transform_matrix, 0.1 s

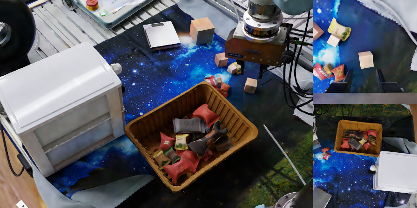R 410 -198 72, -12 -6 -99, -90 -41 13, 42. Camera 123 411 724, 46 -40 -79, -65 -76 1
matrix: 0.417 -0.902 -0.115 0.410 -0.909 -0.412 -0.062 -0.198 0.008 0.131 -0.991 0.072; gripper: 0.042

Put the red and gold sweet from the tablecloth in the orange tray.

matrix: 0.440 -0.898 -0.014 0.437 -0.898 -0.440 -0.019 -0.148 0.011 0.021 -1.000 0.083; gripper: 0.033
